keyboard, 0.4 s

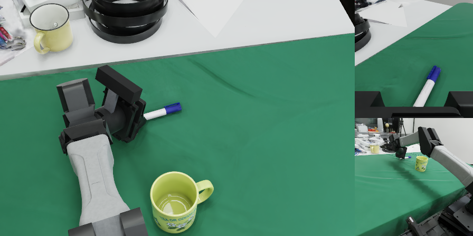R -84 764 508, 55 46 70, 78 3 -63, 30. Camera 778, 1 83 56, 100 -1 0

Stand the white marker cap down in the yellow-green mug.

> a2 x22
